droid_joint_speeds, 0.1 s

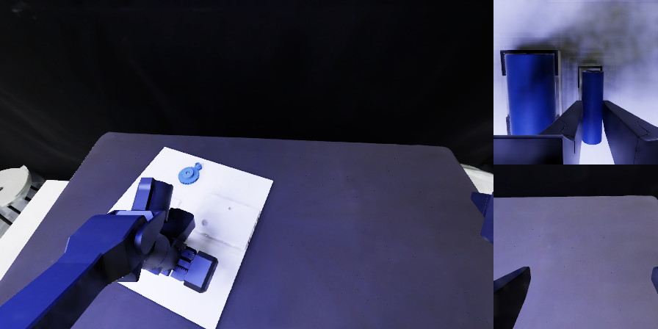R joints 0 70 73 -43 1 1, 354 -253 274, 77 -2 -64, -2 -100 0, 86. L joints 3 92 56 -45 3 21, 302 258 39, 16 -5 -99, -30 -95 0, 11. Camera 178 94 543, 62 6 -78, 8 -100 -2

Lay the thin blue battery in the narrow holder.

[0.00, 0.00, 0.00, 0.00, 0.00, 0.00, 0.00, 0.00, 0.00, -0.05, 0.05, 0.00, 0.00, 1.00]
